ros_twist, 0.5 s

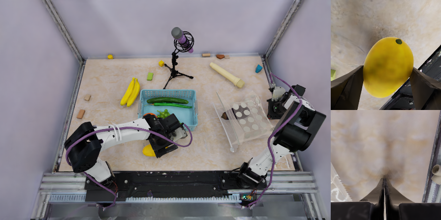R 317 -494 18, 41 2 -91, 1 -100 -1, 0. L 138 75 61, 5 -14 -99, -91 -41 1, 67. Camera -159 13 964, 48 3 -87, 0 -100 -3

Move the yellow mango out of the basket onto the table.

right_twist: {linear: {x: 0.000, y: 0.000, z: 0.000}, angular: {x: 0.00, y: 0.00, z: 0.00}}
right_gripper: {position: 0.000}
left_twist: {linear: {x: 0.000, y: 0.000, z: -0.025}, angular: {x: -0.01, y: 0.00, z: -0.01}}
left_gripper: {position: 0.026}
